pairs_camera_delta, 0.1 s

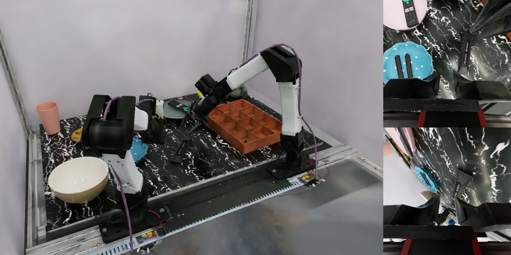R -21 4 1225, -66 63 41, 74 64 21, 39. L -130 51 1126, 13 12 98, 99 3 -13, 31. Camera 705, 0 -86 -51

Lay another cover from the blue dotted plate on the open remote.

R: position x=-7 y=-39 z=-6 rotation rx=+2.7 ry=-8.9 rz=+10.0 grip=+1 | L: position x=-36 y=+4 z=+1 rotation rx=-10.1 ry=-1.1 rz=+0.2 grip=-1
